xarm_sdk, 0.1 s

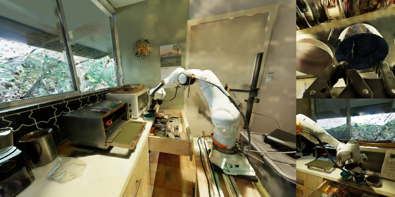R 633 -416 60, 38 -5 -92, 13 99 0, 46. Camera 239 658 480, 36 -91 -23, -93 -36 -5
arm.set_servo_cartesian([632.7, -416.1, 60.4, -179.9, 22.5, 172.4])
arm.set_gripper_position(442)

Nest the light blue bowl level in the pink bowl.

arm.set_servo_cartesian([606.9, -397.7, 101.1, -184.0, 19.1, 164.3])
arm.set_gripper_position(440)
